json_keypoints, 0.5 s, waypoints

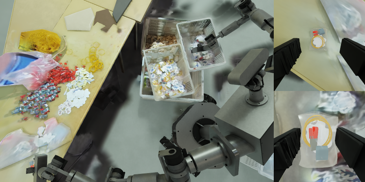R 344 -491 -315, 29 -17 -94, -57 -82 -2, 57. L 513 953 83, 43 49 -76, 75 -66 1, 71. Camera 264 393 1024, 15 -16 -98, -72 -70 0
{"right": {"points": [309.6, -470.1, -201.8, 365.8, -459.3, -314.0, 322.2, -522.5, -315.7]}, "left": {"points": [461.8, 894.9, 174.6, 547.9, 923.3, 83.6, 479.1, 983.1, 82.9]}}

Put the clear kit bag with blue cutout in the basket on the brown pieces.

{"right": {"points": [294.1, -526.5, -238.2, 348.1, -521.2, -351.0, 306.7, -580.1, -350.7]}, "left": {"points": [461.7, 895.1, 174.5, 547.9, 923.3, 83.5, 478.8, 983.4, 82.8]}}
